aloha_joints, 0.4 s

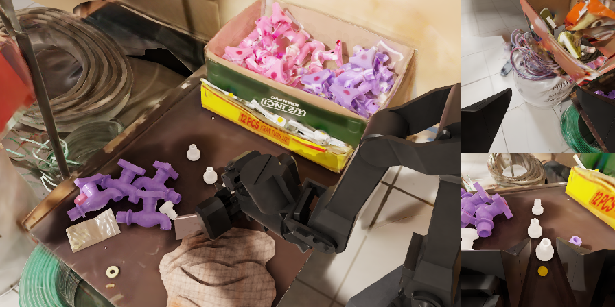R joints 31 102 18 52 23 13, 336 -183 22, 87 7 -48, 9 -100 1, 35. L joints 0 70 75 -44 1 -1, 352 308 297, 78 -1 -63, 0 -100 2, 86. Camera -49 43 655, 54 -32 -78, -51 -86 0
[0.002, 1.215, 1.301, -0.767, 0.017, -0.009, 1.00, 0.545, 1.779, 0.313, 0.911, 0.405, 0.224, 0.40]

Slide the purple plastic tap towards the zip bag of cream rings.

[0.002, 1.215, 1.301, -0.767, 0.017, -0.009, 1.00, 0.593, 1.427, 0.530, 0.232, 0.388, 0.364, 0.41]
